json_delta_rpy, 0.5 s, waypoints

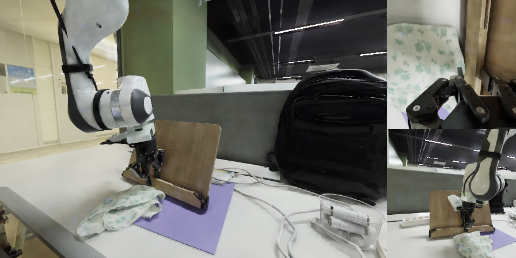R 494 39 53, 20 -3 -98, 97 -13 21, 36. Camera 84 -326 303, 89 45 -13, 45 -89 2

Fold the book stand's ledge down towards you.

{"arm": {"position": {"x": -5.1, "y": -12.6, "z": -2.4}, "rotation": {"roll": -0.1, "pitch": 0.6, "yaw": 0.5}}}
